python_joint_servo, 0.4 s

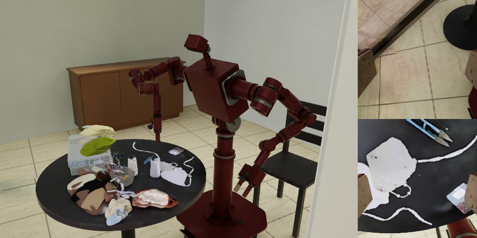R joints 9 102 23 -64 65 106 101, 489 -23 150, 0 0 -100, -52 -86 0, 74. L joints 120 87 -74 -116 40 25 -19, 267 406 -54, 68 0 -73, -25 -94 -23, 74. Base. Camera 1329 1367 850, -54 -77 -34, -82 58 0
right.servo_j([0.158, 1.787, 0.398, -1.110, 1.141, 1.848, 1.761])
right.gripper.move(0.074)
left.servo_j([2.100, 1.521, -1.295, -2.026, 0.699, 0.435, -0.328])
left.gripper.move(0.074)
base.move(0.000, 0.000, 0.000)

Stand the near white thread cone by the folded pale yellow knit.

base.move(0.015, 0.013, 0.013)
